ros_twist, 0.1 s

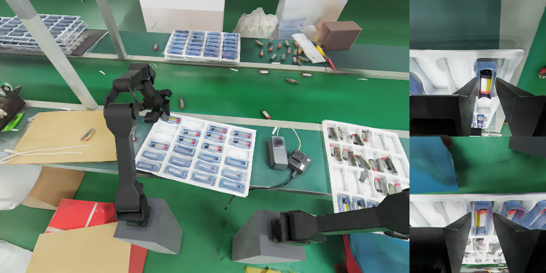R 52 -607 35, 37 -3 -93, 14 99 3, 32. L 426 234 34, -8 -37 -93, 99 -15 -2, 24. Camera -121 5 700, 57 6 -82, 10 -99 0

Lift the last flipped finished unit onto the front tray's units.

right_twist: {linear: {x: 0.002, y: 0.001, z: 0.051}, angular: {x: 0.00, y: 0.00, z: 0.00}}
right_gripper: {position: 0.034}
left_twist: {linear: {x: -0.001, y: 0.001, z: 0.036}, angular: {x: -0.04, y: 0.00, z: -0.02}}
left_gripper: {position: 0.015}
